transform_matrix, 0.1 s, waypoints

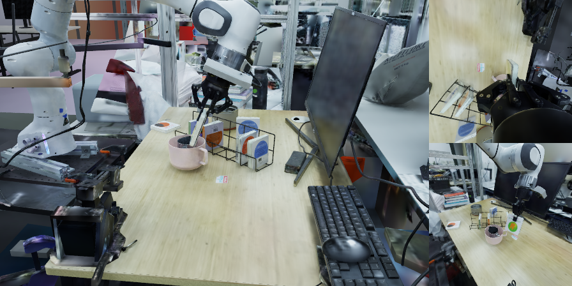R 574 -116 209, -39 -13 -91, -90 -15 40, 15. Camera 807 -1153 569, -17 91 -38, 98 18 0
matrix: 0.190 -0.903 -0.386 0.574 -0.980 -0.150 -0.132 -0.116 0.061 0.403 -0.913 0.209; gripper: 0.015

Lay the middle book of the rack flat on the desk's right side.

matrix: 0.345 -0.739 -0.578 0.541 -0.938 -0.267 -0.219 -0.214 0.007 0.618 -0.786 0.179; gripper: 0.000
